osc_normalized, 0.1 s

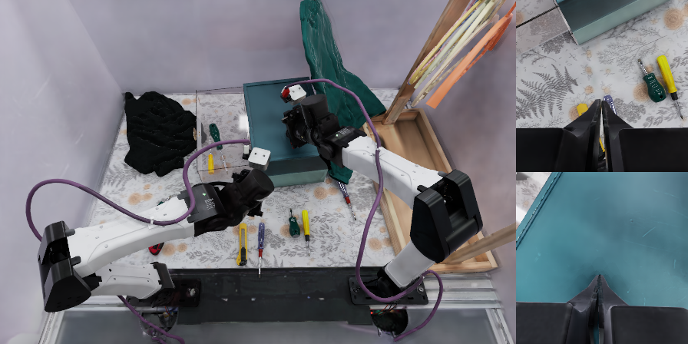R 412 -52 183, 73 44 -52, 53 -85 2, 0. L 207 45 174, 69 -28 -67, -33 -94 5, 0. Camera -129 21 853, 52 2 -85, -1 -100 -3

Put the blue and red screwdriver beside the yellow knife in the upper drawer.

[0.000, 0.000, 0.000, 0.000, 0.000, 0.000, 1.00, -0.068, -0.007, -0.062, 0.015, 0.004, 0.071, 0.06]
